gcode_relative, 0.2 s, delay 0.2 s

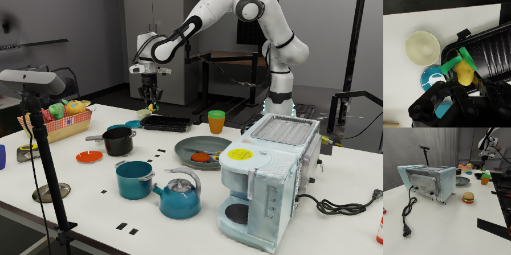R 365 -539 95, -1 3 -100, 10 99 3, 33. Camera 1616 296 555, -84 -41 -36, -44 90 0

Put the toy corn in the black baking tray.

G91 G1 X2.9 Y13.9 Z-1.5 A0.0 B0.0 C-1.9 S0.0
